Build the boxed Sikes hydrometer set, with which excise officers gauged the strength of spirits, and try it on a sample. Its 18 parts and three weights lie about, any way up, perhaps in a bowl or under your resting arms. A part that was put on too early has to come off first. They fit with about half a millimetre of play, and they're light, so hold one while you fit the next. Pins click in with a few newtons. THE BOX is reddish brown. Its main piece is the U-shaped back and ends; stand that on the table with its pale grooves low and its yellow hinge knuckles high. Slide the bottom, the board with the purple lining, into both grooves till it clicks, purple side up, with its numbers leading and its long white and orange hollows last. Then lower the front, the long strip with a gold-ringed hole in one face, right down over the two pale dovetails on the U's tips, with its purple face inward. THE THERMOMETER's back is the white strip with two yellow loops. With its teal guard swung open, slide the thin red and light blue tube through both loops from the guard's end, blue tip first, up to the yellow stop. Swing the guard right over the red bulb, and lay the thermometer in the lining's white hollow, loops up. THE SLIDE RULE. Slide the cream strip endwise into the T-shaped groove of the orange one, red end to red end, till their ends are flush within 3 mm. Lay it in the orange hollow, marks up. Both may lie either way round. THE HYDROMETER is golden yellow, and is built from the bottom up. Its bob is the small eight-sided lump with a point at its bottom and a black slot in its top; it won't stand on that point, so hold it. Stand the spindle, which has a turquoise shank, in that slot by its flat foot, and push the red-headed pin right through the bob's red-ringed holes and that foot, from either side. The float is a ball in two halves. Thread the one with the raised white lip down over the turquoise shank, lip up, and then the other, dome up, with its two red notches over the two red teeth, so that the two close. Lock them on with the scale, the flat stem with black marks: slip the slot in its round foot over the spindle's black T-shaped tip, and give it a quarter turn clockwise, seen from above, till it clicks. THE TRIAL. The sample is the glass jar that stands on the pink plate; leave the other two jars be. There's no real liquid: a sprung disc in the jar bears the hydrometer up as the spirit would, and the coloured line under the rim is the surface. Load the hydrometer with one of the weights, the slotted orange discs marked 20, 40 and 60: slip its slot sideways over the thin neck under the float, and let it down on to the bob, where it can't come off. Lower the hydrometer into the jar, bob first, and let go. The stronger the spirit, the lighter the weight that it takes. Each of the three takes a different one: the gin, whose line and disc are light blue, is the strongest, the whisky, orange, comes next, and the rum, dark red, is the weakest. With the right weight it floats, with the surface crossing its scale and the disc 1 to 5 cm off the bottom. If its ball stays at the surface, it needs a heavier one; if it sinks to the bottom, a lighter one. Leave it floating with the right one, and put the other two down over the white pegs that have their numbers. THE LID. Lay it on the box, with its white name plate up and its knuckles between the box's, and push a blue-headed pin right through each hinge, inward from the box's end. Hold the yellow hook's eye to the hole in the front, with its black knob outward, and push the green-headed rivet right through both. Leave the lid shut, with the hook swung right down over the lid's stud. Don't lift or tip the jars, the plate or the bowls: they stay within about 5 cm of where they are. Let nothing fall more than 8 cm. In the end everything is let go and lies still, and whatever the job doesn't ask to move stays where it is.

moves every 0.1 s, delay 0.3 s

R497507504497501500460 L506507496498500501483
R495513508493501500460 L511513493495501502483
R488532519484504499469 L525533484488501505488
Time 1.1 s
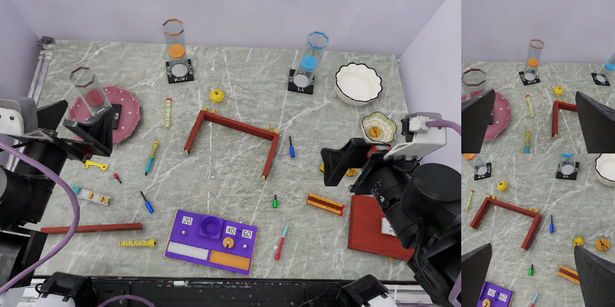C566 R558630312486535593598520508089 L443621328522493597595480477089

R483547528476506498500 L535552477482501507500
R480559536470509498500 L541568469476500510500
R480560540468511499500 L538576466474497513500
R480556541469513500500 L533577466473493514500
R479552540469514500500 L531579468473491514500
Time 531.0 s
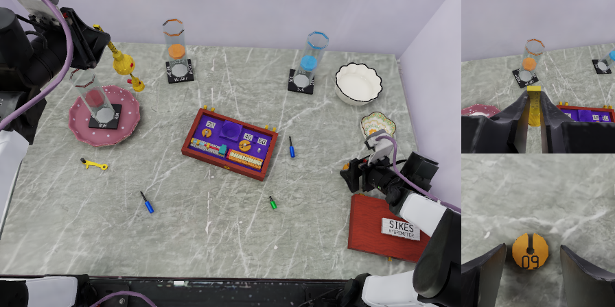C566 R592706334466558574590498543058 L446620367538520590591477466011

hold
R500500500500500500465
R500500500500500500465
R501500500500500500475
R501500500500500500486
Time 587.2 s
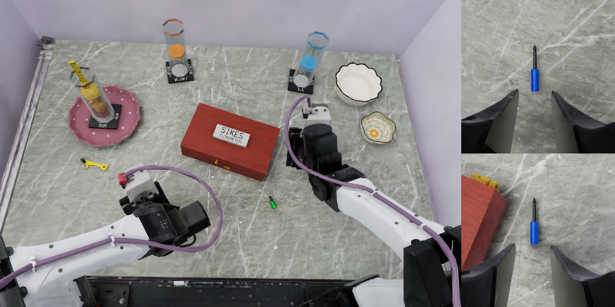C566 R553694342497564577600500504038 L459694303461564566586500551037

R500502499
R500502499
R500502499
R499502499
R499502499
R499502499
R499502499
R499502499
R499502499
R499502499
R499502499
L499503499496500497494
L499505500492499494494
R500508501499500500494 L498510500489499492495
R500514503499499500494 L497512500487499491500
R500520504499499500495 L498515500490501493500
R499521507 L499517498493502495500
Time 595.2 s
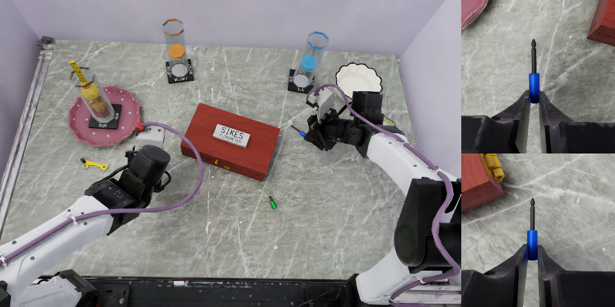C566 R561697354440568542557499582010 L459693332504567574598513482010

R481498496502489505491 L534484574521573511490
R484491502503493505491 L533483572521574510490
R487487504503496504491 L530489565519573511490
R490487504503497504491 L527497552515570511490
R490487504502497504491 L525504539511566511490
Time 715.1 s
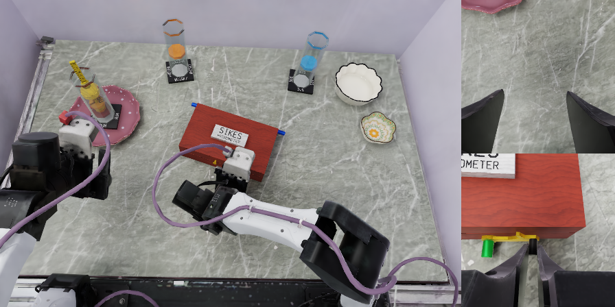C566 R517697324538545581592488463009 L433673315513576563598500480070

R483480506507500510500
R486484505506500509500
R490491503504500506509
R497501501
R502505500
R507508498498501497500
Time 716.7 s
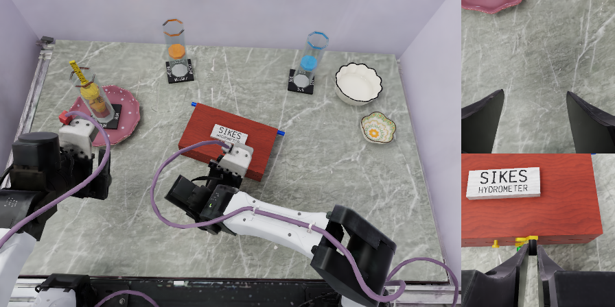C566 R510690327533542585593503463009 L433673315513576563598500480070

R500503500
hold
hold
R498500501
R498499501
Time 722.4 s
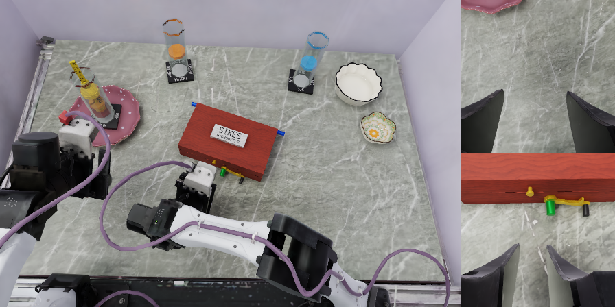C566 R493695317534543584593498463029 L433673315513576563598500480070

R500497500
R500498500
hold
hold
hold
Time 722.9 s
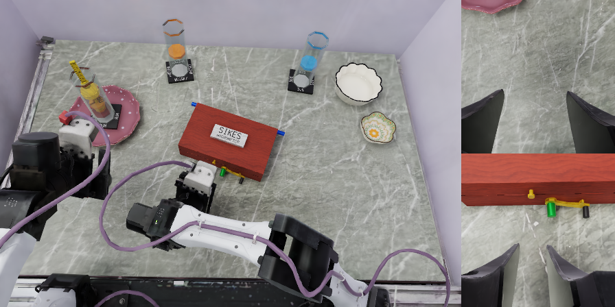C566 R493694317534543584593499463029 L433673315513576563598500480070

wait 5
R510502502
R519503504
R532504504500501500500
R535503505
R534504507
R528505507
R517506505
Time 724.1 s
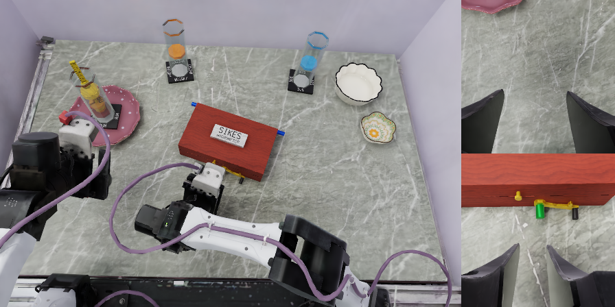C566 R501694316534543584593499463029 L433673315513576563598500480070

R513506504
R511507504
R514507503
R514506504
R513506503
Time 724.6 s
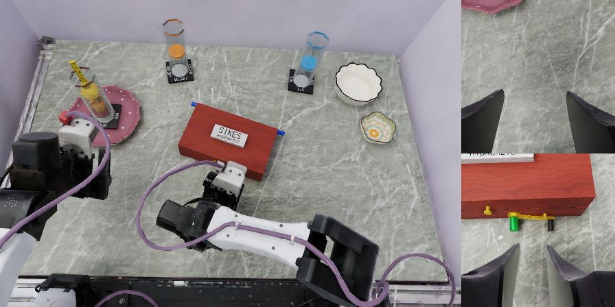C566 R509693317534543584593500463029 L433673315513576563598500480070

R510506503
R510506502
R511506503
R510507502
R508506502
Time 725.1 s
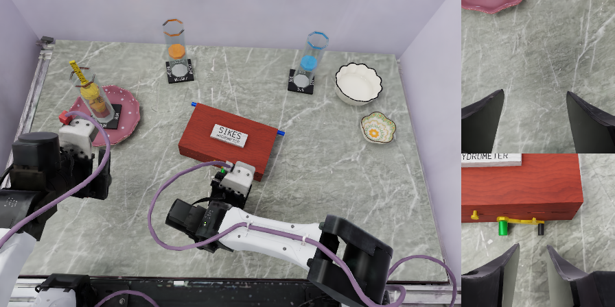C566 R512693317533542584593501463029 L433673315513576563598500480070

R505506502
R504507501
R505507501
R505507501
R504506501
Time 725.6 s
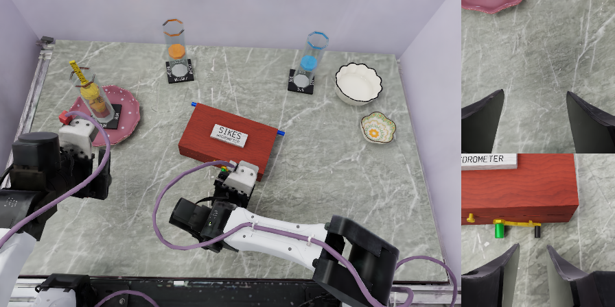C566 R514693317533542584593501463029 L433673315513576563598500480070

R502504501
R500503500
R500503500
R500502499
R500502499
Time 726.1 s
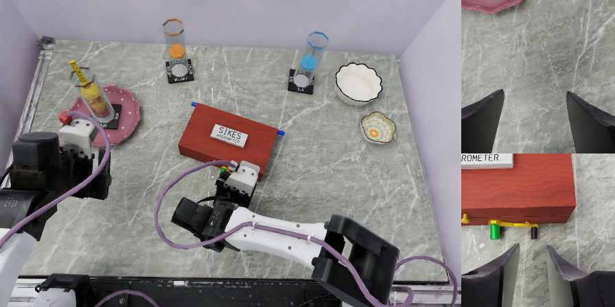C566 R515694318534542584593500463029 L433673315513576563598500480070

R500502499
R501502499
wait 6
R501507504
R502512508
R503518512
R502520515
R499518513
R496516511
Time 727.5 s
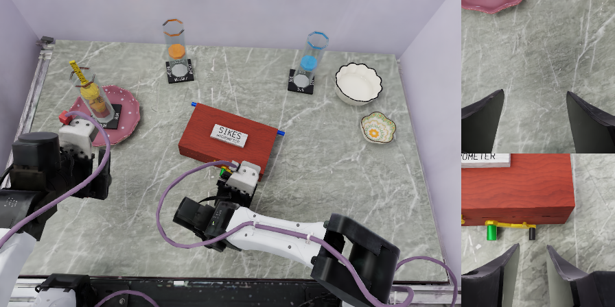C566 R517696319535542584593499462029 L433673315513576563598500480070

R494514509
R494512507
R495513505
R495513504
R496513504
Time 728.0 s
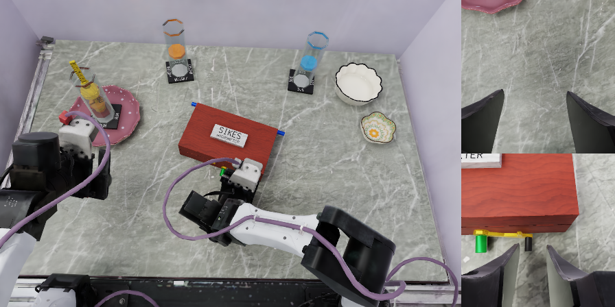C566 R518702322535541584593499462029 L433673315513576563598500480070

R496513504
R497512504
R496509503
R496507502
R495506501
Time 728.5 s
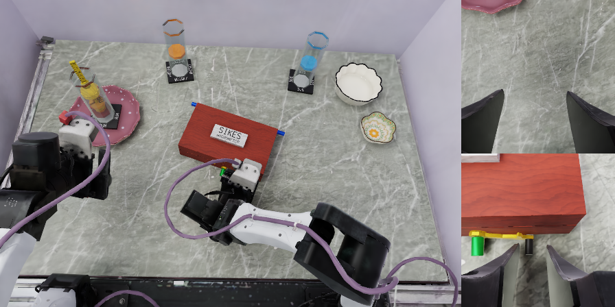C566 R518704324535541584593499462029 L433673315513576563598500480070

R496506501
R496506501
R496506501
R497505501
R498503501
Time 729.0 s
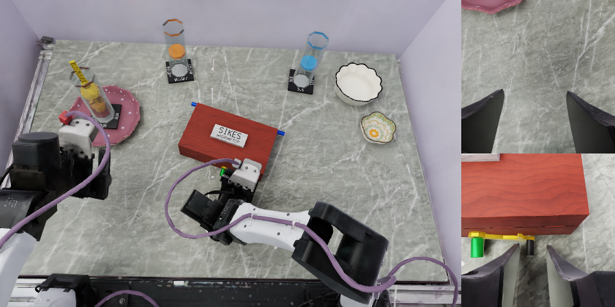C566 R518705324535541584593499462029 L433673315513576563598500480070

hold
hold
hold
hold
R499500499500501500495
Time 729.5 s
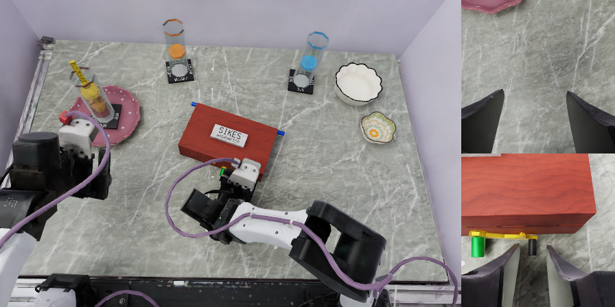C566 R517706324534542584593500463029 L433673315513576563598500480070

R499500499500501500495
R500500499500501500495
R499500499500500500495
R499500500500500500495
R499500500500500500495
R499500500500500500495
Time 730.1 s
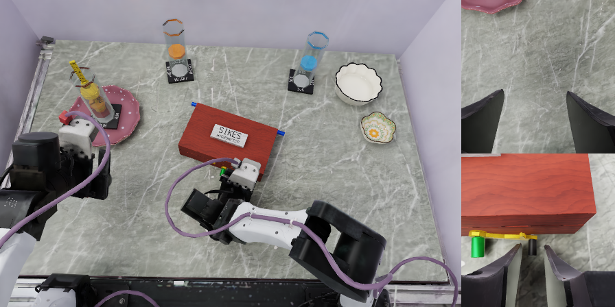C566 R518706324534542584593499463023 L433673315513576563598500480070

R499500500500500500495
R500500500500500500495
R500500500500500500495
R500500500500500500495
R500500500500500500495
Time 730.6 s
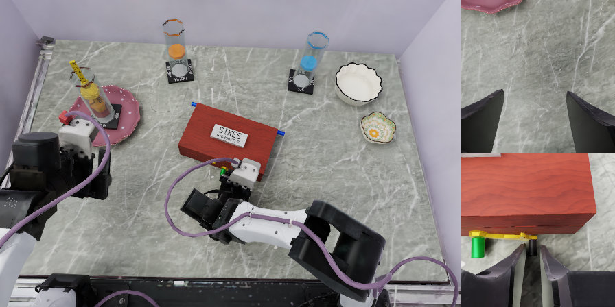C566 R518706324534542584593499462014 L433673315513576563598500480070

R500500500500500500495
R500500500500500500495
R499500500500500500495
R500500500500500500495
R500500500500500500509
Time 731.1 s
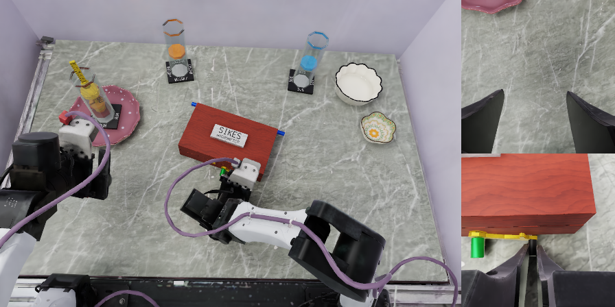C566 R518706324534542584593499462008 L433673315513576563598500480070

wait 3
R500496500
R501493500
R501487500
R500482500
R498477501
R497472502
R494469502
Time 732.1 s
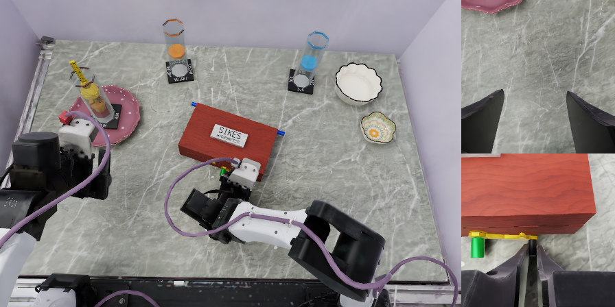C566 R518706324535542584593498462008 L433673315513576563598500480070

R491466502502499503500
R489465503503500503500
R488464505504500504500
R485463507505500505500
R482464508505500507500
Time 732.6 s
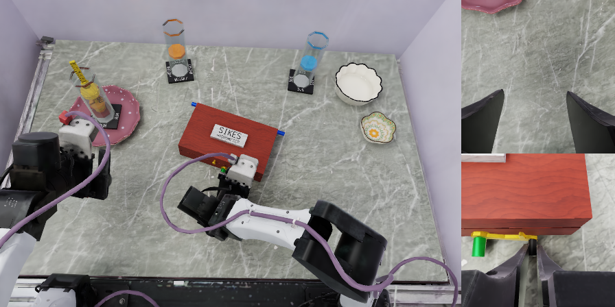C566 R517703324536544582593493463008 L433673315513576563598500480070

R480465509506500508500
R478467509507500509500
R480472508507500510509
R481476508507500510500
R483479507507500511500
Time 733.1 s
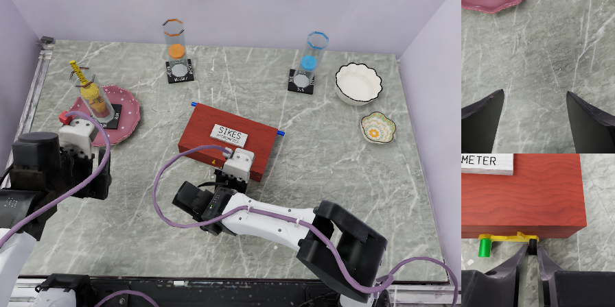C566 R516698324538545581592488463009 L433673315513576563598500480070

R483480507507500511500
R483480507507500511500
R483481507507500511500
R484481506507500510500
R485483506507500510500
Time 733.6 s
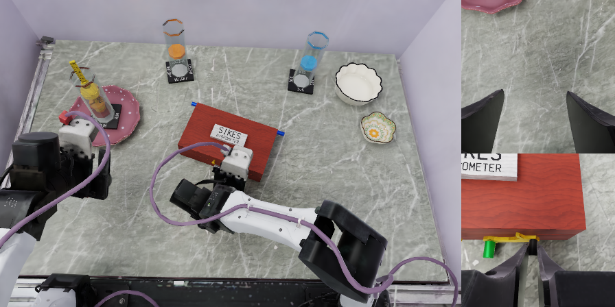C566 R516697325538545581592488463009 L433673315513576563598500480070

R487486505506500509500
R492494503504500505500
hold
R507506498498501495500
R512508497497501492500
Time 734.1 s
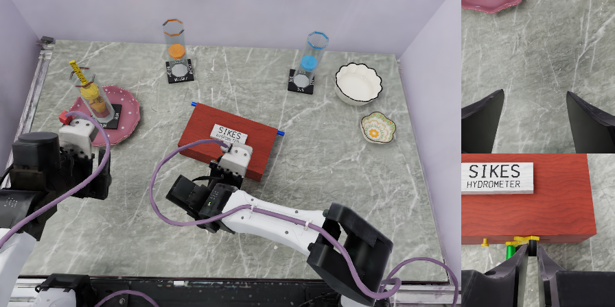C566 R510691327532543585593503463009 L433673315513576563598500480070

R513508497497501492500
R513508497497500491500
R512508497497500492500
R511507497497500493500
R510507498498500493500
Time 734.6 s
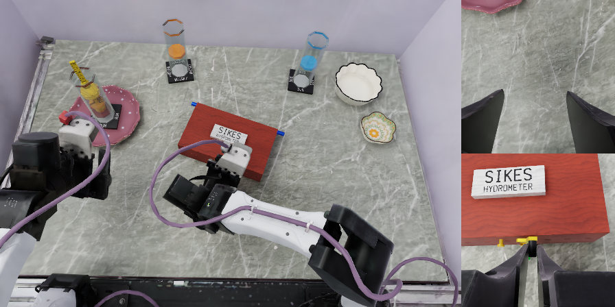C566 R508690327531542585593507463009 L433673315513576563598500480070

R508506498498500494500
R506505498499500495500
R504505499499500497500
R502504499
R501503500
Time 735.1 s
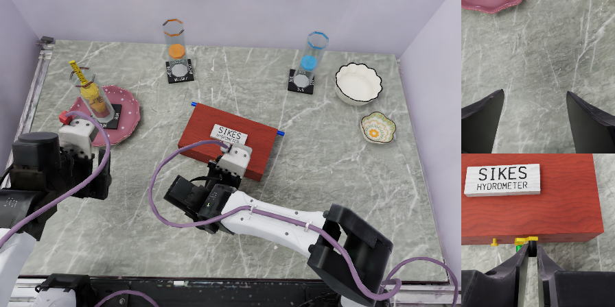C566 R510691327533542584593502463009 L433673315513576563598500480070

R500502499
hold
hold
hold
R496500501500500501520
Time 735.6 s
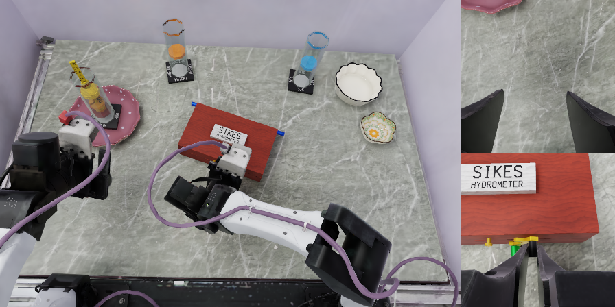C566 R511691326534542584593500463009 L433673315513576563598500480070

R493499502500500501520
R488497503500500501515
R483493505
R477487508502500505500
R472484510503500507500
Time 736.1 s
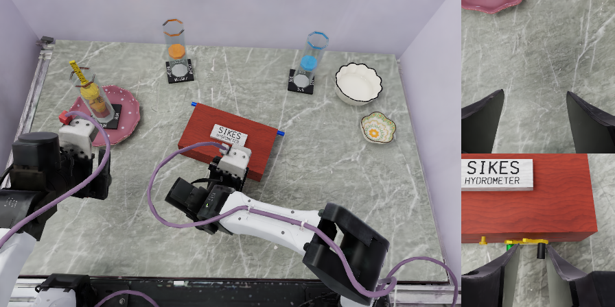C566 R512694326536542583593495463029 L433673315513576563598500480070

R469485511503500508500
R470487510502500507500
R474489508502500506500
R477490506502500506500
R479491505502500506500
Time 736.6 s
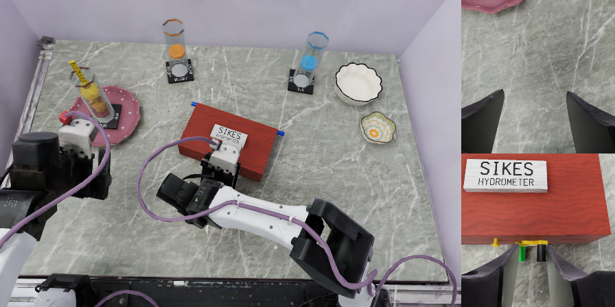C566 R506693329536542583593495463029 L433673315513576563598500480070

R479491505502500506500
R476491505502500506500
R474492506502500506500
R473493506502500506500
R474495506502500506500
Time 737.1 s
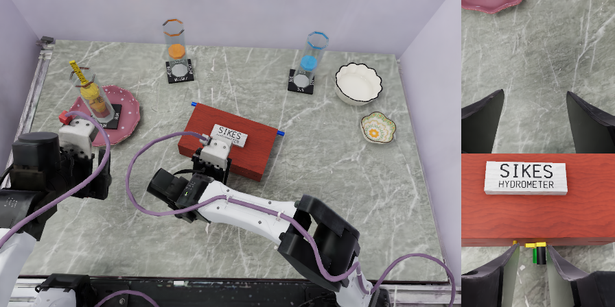C566 R502693331536542583593494463029 L433673315513576563598500480070

R477494505502500506500
R479493504502500507500
R482491503502500507500
R485489502503500507500
R486489501502500507500
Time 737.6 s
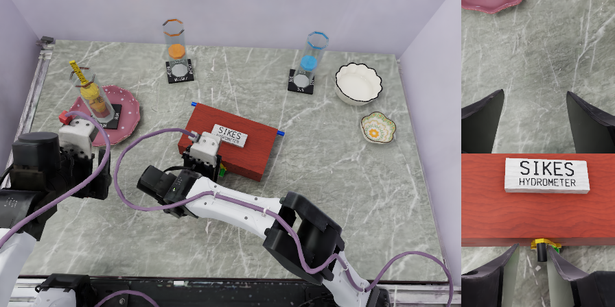C566 R497695334536542583593493463029 L433673315513576563598500480070

R487489501502500507500
R492490500502501507500
R497490500502501507500
R498491491502501506500
R498492483502500505500
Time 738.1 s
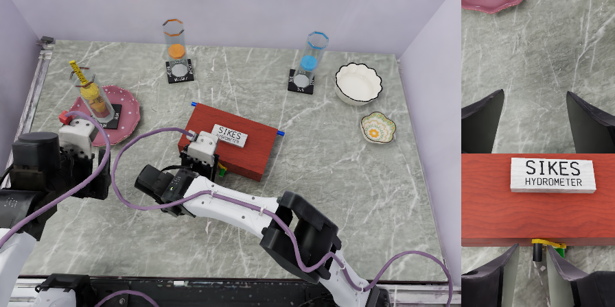C566 R496695334536542583593494463029 L433673315513576563598500480070

R496492474502500505500
R495491470502499505500
R495488473502500505500
R499488480502501505500
R500486486502502504500
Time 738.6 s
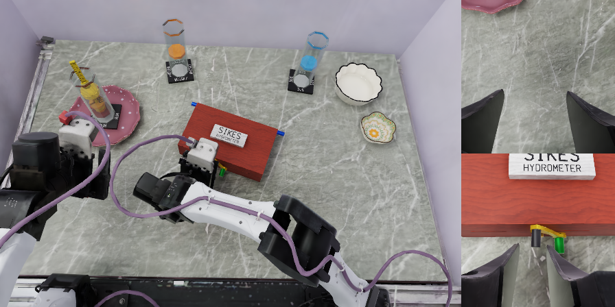C566 R494697328535543583593495464029 L433673315513576563598500480070

R500486489502502504500
R499486489502502504500
R496486490502501505500
R494486491503501505500
R494487492502501505500
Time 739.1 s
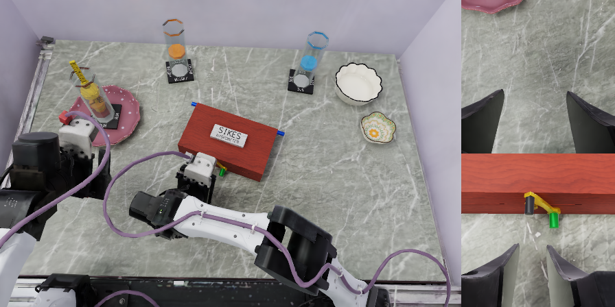C566 R494697321535543583593495463029 L433673315513576563598500480070

R494487492502501505500
R494489495502501504500
R495490497502501504500
R495490499502501504500
R496492500502500503500
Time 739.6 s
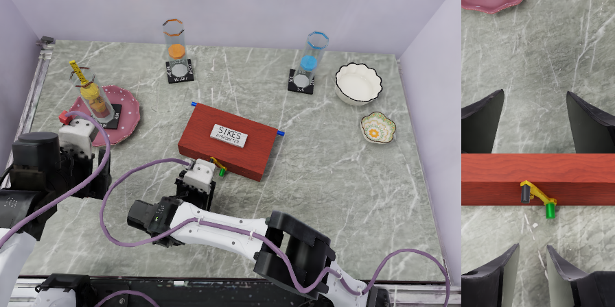C566 R494696318535543583593496463029 L433673315513576563598500480070

R496492500502500503500
R496492500502500503500
R496492500502500503500
R496492501
R497493501
R499494501
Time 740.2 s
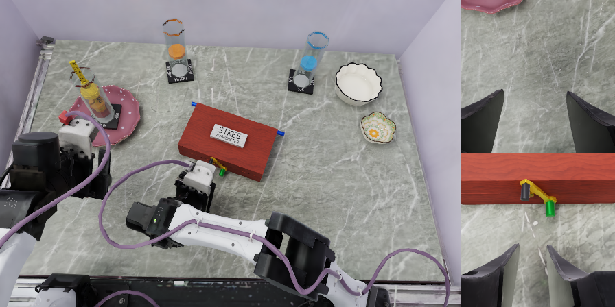C566 R493696318535543583593498462029 L433673315513576563598500480070

R501495501
R501496501
R501496501
R500496500
R500497500
R501497500
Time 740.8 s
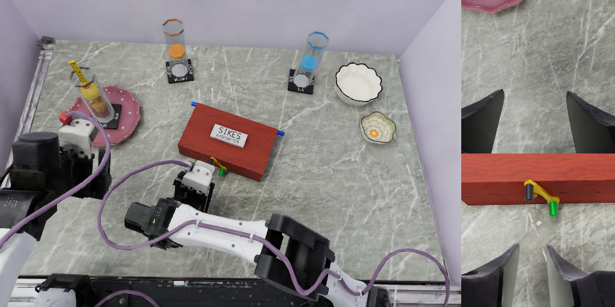C566 R492695318534543584593499462029 L433673315513576563598500480070

R500497500
R500497500
hold
hold
hold
hold
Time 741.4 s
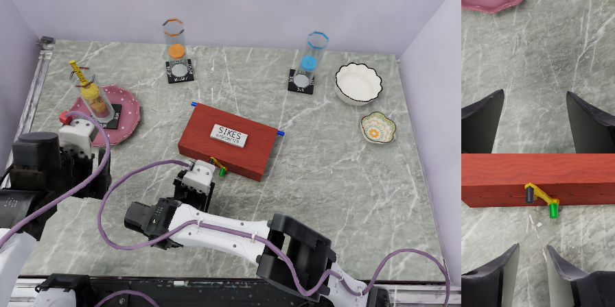C566 R492694318534542584593500462029 L433673315513576563598500480070

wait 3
R509500501498499500540 L501500500
R518498502497498500540 L502500499
R538493501494494500530
R551488501491491502500
R564486502488487503500
R565485503485485505500
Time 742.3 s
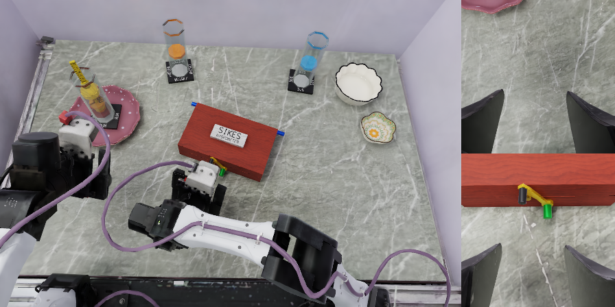C566 R497692316533542584594498465069 L433673315513576563598500480070

R562488502484481505500
R558492500483478504500
R559495498483476502500
R559495497482474501500
R558494497482473500500
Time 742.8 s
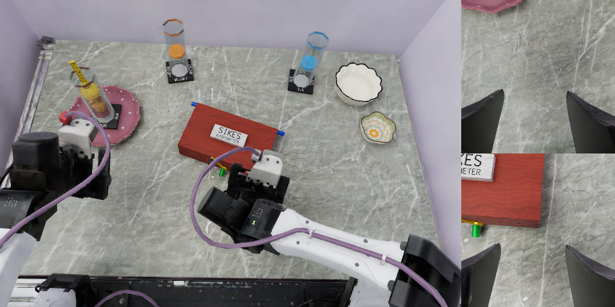C566 R531682315523554581597497474070 L432673315513576564598500480070

R557495496482471500500
R551500493481469499500
R545505490481468498500
R526508490483468499500
R511503494487470502500
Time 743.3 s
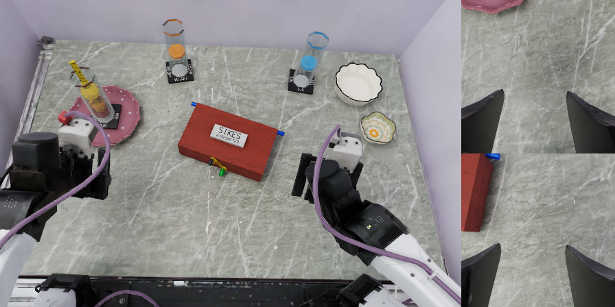C566 R564672314512565575599499485070 L433673315513576564598500480070

R497496501493474504500
R490494505497478505500
R487496507499483505500
R487497508500488505500
R487496510502491505500
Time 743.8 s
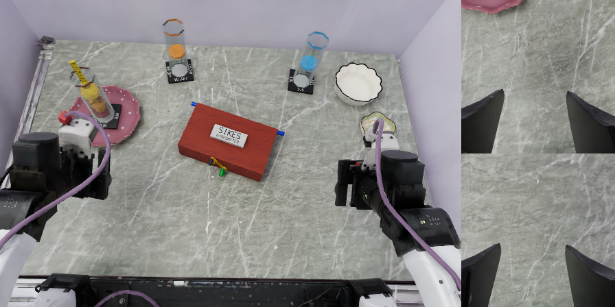C566 R577674309501577563600495504070 L433673315513576564598500480070

R488495512502492505500
R488495513503493505500
R489495513503494506500
R490495512503495505500
R492494510504496504500
